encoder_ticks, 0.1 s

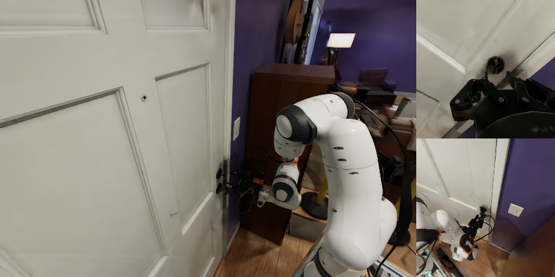R joints -3 26 -19 -154 139 86 -32, 528 -31 -79, 93 36 0, 28 -71 64, 51. Camera 20 498 609, 68 -53 -51, -63 -78 -3
2009,2341,1836,297,3626,3022,1682,51

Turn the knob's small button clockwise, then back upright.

1951,2419,1837,307,3557,2953,1818,52
